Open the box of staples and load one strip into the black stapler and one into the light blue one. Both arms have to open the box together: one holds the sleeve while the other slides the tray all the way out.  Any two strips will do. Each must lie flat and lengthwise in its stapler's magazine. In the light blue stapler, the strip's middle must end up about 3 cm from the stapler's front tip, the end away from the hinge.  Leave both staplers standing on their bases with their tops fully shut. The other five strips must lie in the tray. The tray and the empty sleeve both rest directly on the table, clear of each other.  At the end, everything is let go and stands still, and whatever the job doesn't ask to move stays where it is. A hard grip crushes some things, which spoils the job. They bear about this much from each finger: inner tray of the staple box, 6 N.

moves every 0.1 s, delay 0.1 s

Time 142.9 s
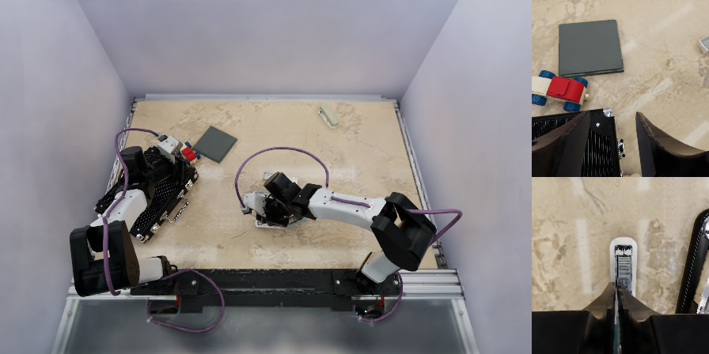C562 R503725330445583501502500600001 L438705376557539572579498438049

R499497500
R499497501
hold
hold
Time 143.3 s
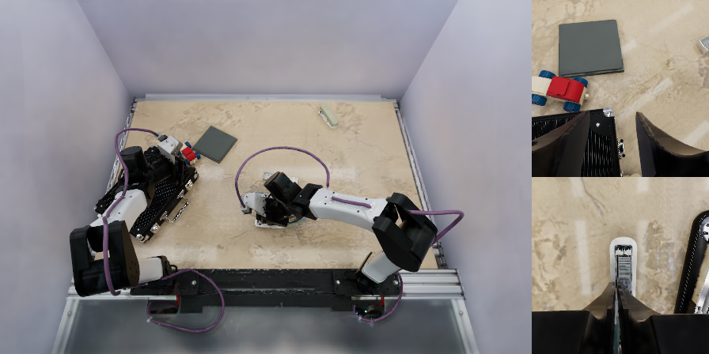C562 R502724330444583502502499600001 L438705376557539572579498438049

hold
R499500500500500498500
R498501500500500497500
R498502500500500495500
R500506500500501493500
R504511500499502490500
R506515500499502489500
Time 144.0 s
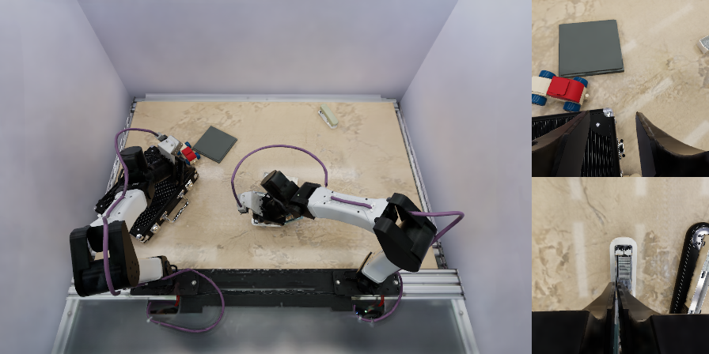C562 R500721331444583502500497600001 L438705376557539572579498438049

R507516500498502488500
R507515500498502488500
R507514500499503489500
R507515500499503489500
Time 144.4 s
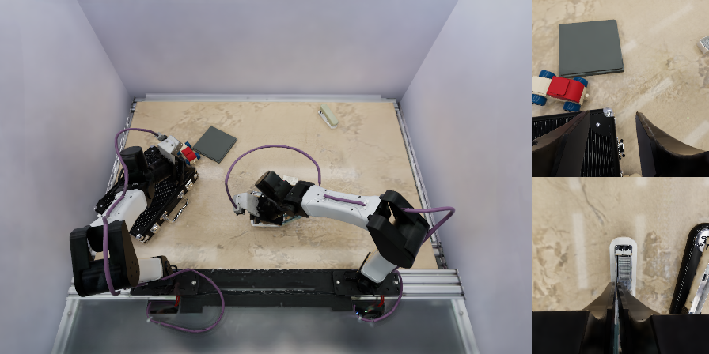C562 R499722331449586502499498600001 L438705376557539572579498438049

R508515499499503489500
R507515500498503488500
R507514500498503488500
R508514500498503488500
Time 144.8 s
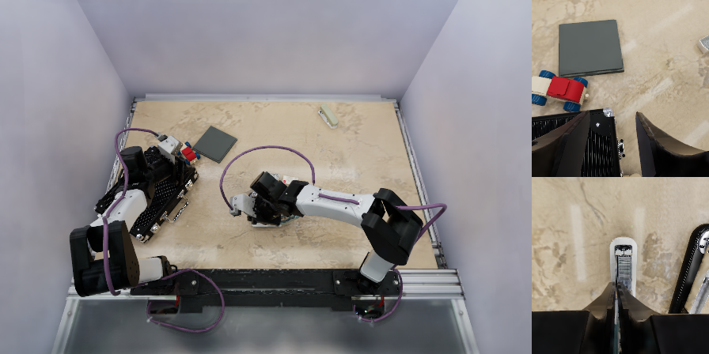C562 R498723331453588502499497600001 L438705376557539572579498438049

R509515499498503488500
R510515498498504488500
R510514498499504490500
R510513498499504491500
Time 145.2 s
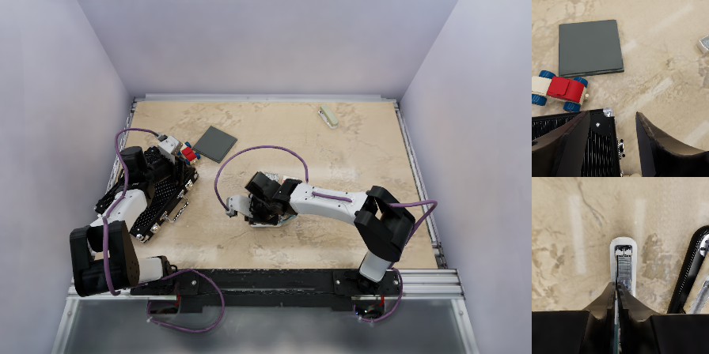C562 R498724331458591502498497600001 L438705376557539572579498438049

R510511499498504493500
R510511500498504493500
R509511500498504494500
R508510500498503495500
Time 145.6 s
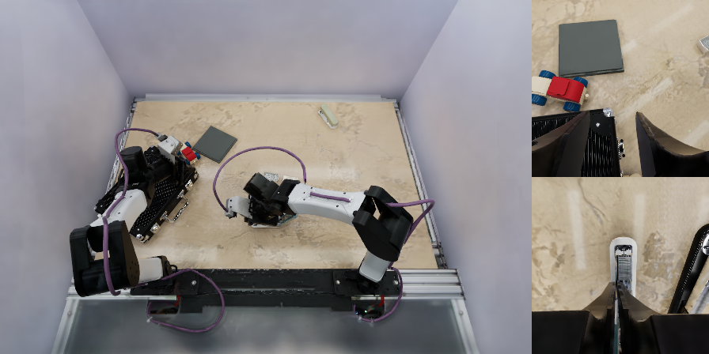C562 R498725331461592502499497600001 L438705376557539572579498438049

R506506500499503496500
R504503500
R503502500
R502502500
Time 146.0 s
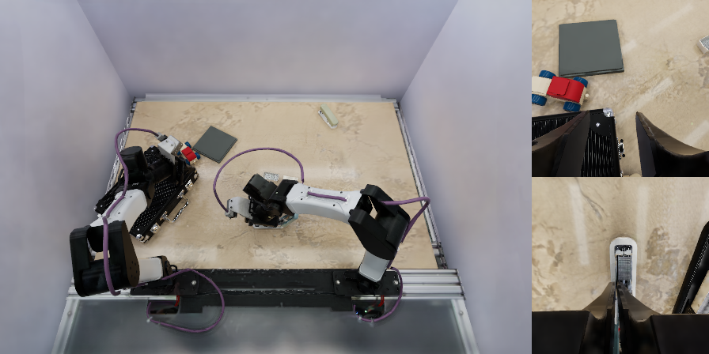C562 R499727330464593502501499600001 L438705376557539572579498438049

R502502500
R502501500
R502502500
R502501500
R502501500
R502501500
R502501500
R502501500
R502501500500499499514
R502501500500499499509
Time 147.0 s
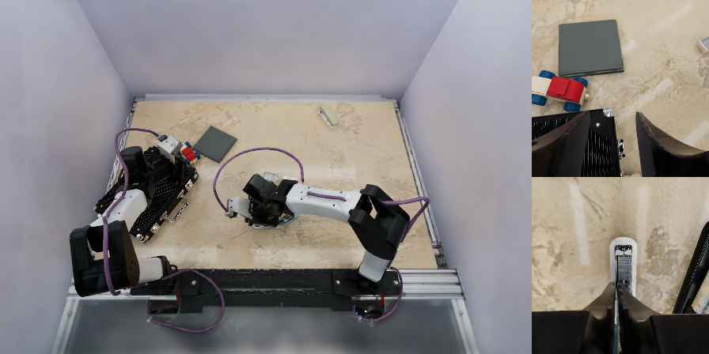C562 R500727330464593502501499600001 L438705376557539572579498438049

R501501500500499500507
R497498500
R495497501500499503500
R495497500500499503500
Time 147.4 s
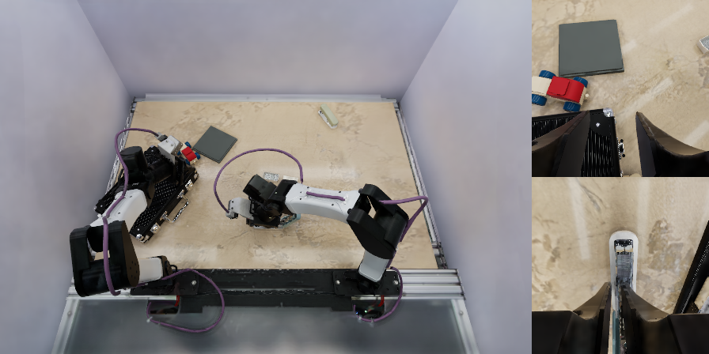C562 R501728330467594502502499600009 L438705376557539572579498438049

R495497501500499503500
R495497500500499503500
R495497500500499503500
R496497500
R497498500
R498498500
R499498500
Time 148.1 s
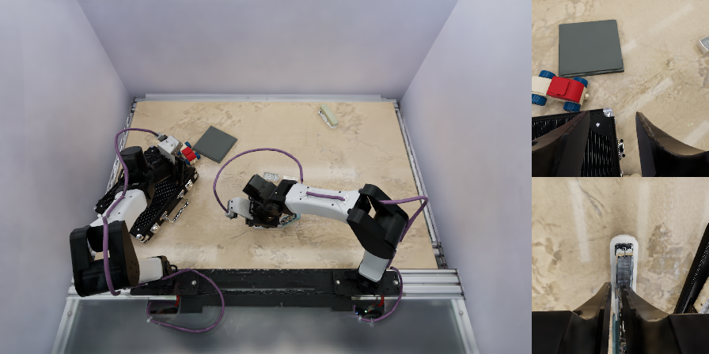C562 R500728330465594501501499600009 L438705376557539572579498438049

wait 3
R500495500501500501500
R499492501502500502500
R498487502503500503500
R498484502503500504500
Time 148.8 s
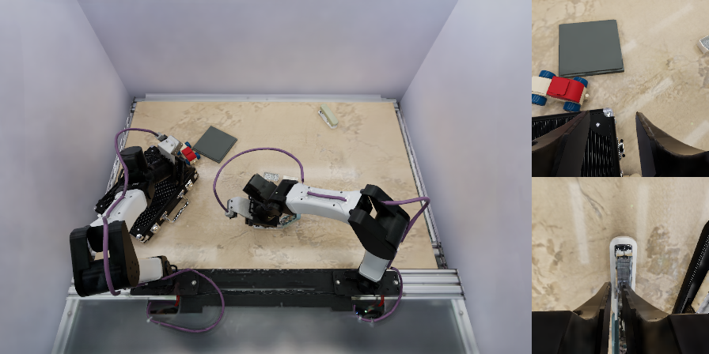C562 R500726330464593502501498600009 L438705376557539572579498438049

R499481502503500504500
R499477503503501504500
R506469503501501500500 L506503494500504500500
R513462503498501496500 L512507488500507500500
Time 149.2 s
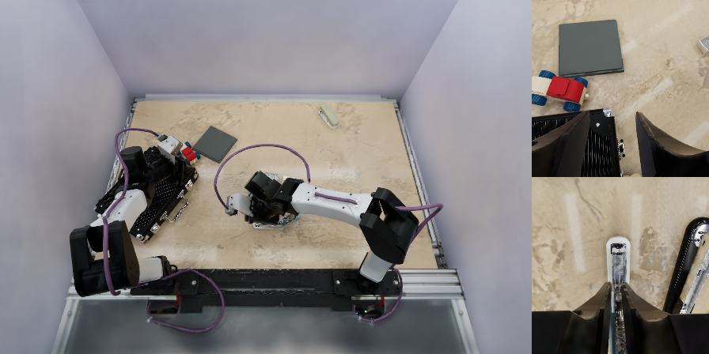C562 R499721331459591505501495600009 L438705376557539572579498438049

R525451503496500496500 L525513476500515500500
R539446502494500497500 L537519464500522500500
R559458496493499508500 L551524452500530500500
R570471491494498519500 L559527444500535499500
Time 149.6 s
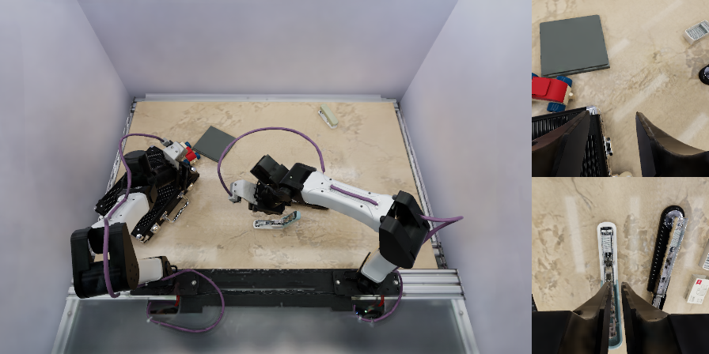C562 R504705335457590506503495600009 L443708371564540565572498430049

R570487487495497527500 L562529440500538499500
R560497484496494530500 L562530437500539499500
R534500487497491526500 L561529437500539499500
R517502489497490522500 L559531437499538499500
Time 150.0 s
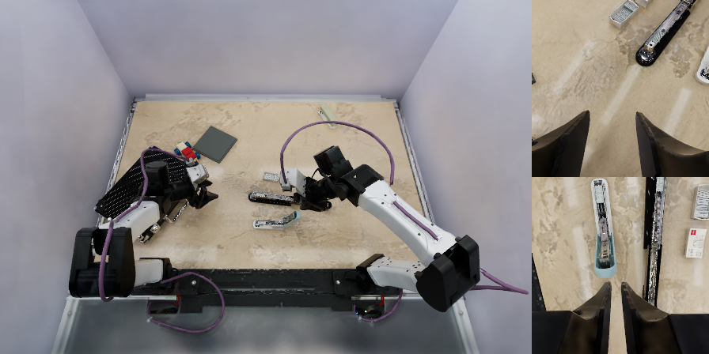C562 R529698335437577509511497599009 L461715355583540539543499410049

R501502490497489515500 L551530442498534498500
R496503489497491510500 L544527448499530498500
R495504489496493505500 L532518462501523497500
R496505489495495503500 L525512472502518497500
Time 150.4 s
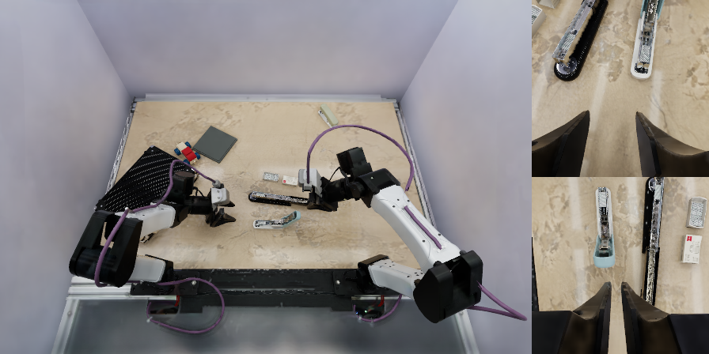C562 R532697335426567506505497600009 L477724339591541509511496401049

R498506490495497501500 L514506482501511497500
R499507491494498501500 L508504488500507498500
R500508492494499500500 L504503490499505498500
R500507493495500500500 L503503490499504498500
